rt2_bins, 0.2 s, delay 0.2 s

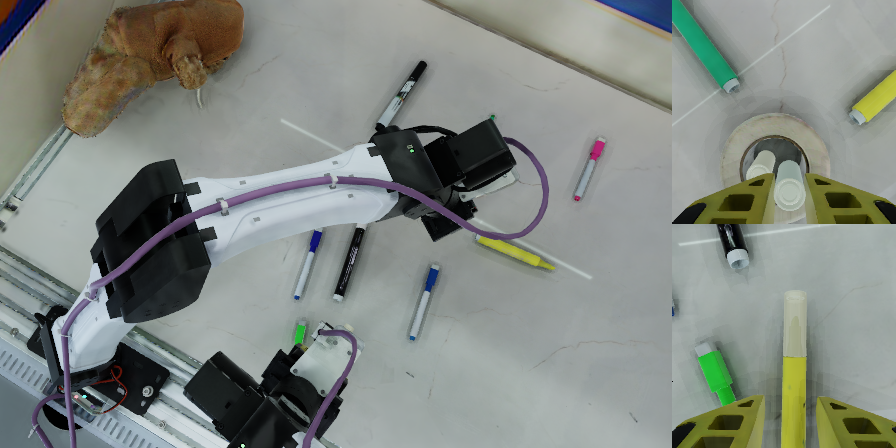R 145 25 38, 50 -3 -87, -12 -99 -4, 26. L 429 -29 67, 35 -26 -90, -59 -80 0, 13. Camera 148 2 758, 24 13 -96, 48 -88 0

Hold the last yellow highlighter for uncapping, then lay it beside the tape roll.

0 128 127 125 126 128 128 185 128 128 128 128 128 128 255
